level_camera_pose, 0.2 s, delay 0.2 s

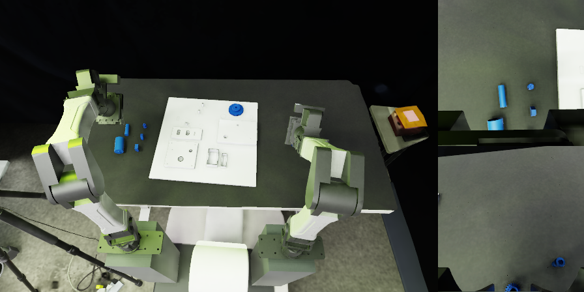R 280 840 540, 13 67 73, 98 0 -18, 46. L -361 751 555, 1 83 55, 100 0 -2, 29. Camera 878, -1 85 52, 100 1 0
R570710385513567573598500482046 L410688389501583555600500498029

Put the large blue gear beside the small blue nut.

R565703388509563577599500488045 L410688389501584555600500498028
